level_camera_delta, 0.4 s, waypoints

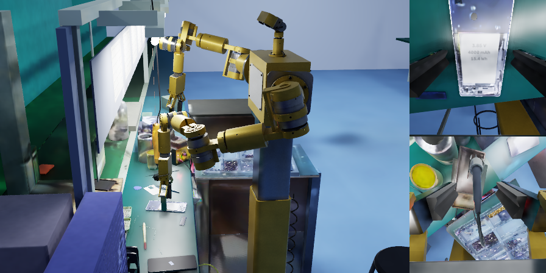R -153 659 2134, -9 98 18, 53 -11 84, 59. L -162 898 1612, 0 100 -1, 12 1 99, 89. Camera 912, 0 34 94, 100 0 0

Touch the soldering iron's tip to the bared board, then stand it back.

R497515503500499500485 L500500500500501501502
